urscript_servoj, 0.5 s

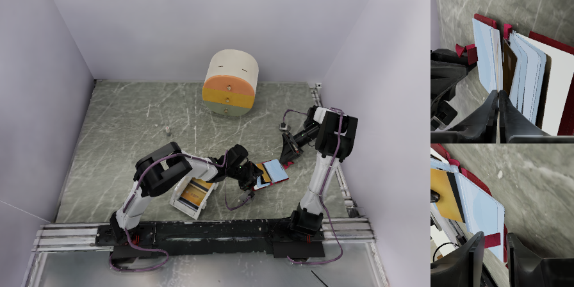R joints -17 136 93 -84 -39 -50, 289 -304 19, -26 75 -61, 19 -58 -79, 23. L joints -60 124 67 21 32 97, 221 -199 35, -11 -86 -49, -19 50 -84, 0. Camera -175 35 938, 51 -5 -86, -3 -100 4
servoj([-0.2966, 2.3746, 1.6159, -1.4740, -0.6870, -0.8667]) # right
rq_move(191) # right
servoj([-1.0526, 2.1632, 1.1719, 0.3701, 0.5523, 1.6855]) # left
rq_move(254) # left

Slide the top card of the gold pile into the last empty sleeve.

rq_move(189) # right
servoj([-1.0479, 2.1620, 1.1693, 0.3863, 0.5685, 1.6945]) # left
rq_move(255) # left
